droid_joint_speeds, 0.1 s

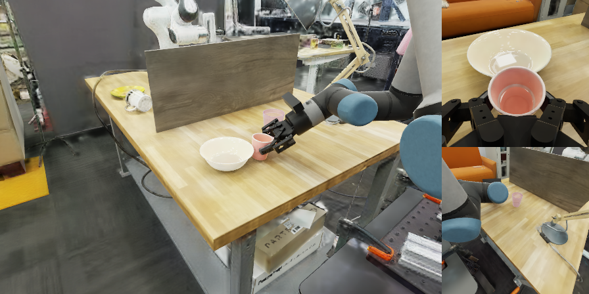R joints -213 -51 132 -163 -33 -99, 530 63 43, 39 74 -54, 88 -47 0, 53. Camera 26 574 441, 71 -51 -49, -59 -81 -2

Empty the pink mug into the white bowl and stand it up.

[-0.02, -0.22, 0.03, 0.18, -0.11, -0.01, 0.84]
